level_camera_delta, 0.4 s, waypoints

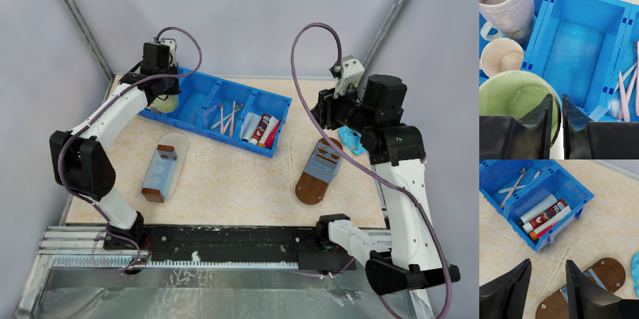R 218 520 449, -39 42 82, 90 -1 43, 36. L -211 637 648, 4 57 82, 100 0 -5, 9. Camera 874, 2 87 49, 100 -2 0

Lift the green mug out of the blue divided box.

R500500500500500500501 L611526392509503495491
